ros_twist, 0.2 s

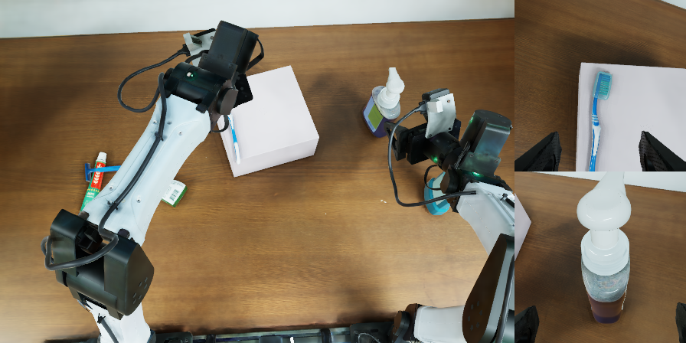R 412 -297 131, 82 27 -51, 31 -95 -2, 86. L 454 74 218, 58 3 -81, 27 -95 15, 48. Camera 22 29 899, 36 -2 -93, -5 -100 0

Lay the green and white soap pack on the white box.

right_twist: {linear: {x: 0.000, y: 0.000, z: 0.000}, angular: {x: 0.00, y: 0.00, z: 0.00}}
right_gripper: {position: 0.086}
left_twist: {linear: {x: -0.088, y: 0.095, z: -0.063}, angular: {x: 0.06, y: 0.07, z: 0.56}}
left_gripper: {position: 0.076}
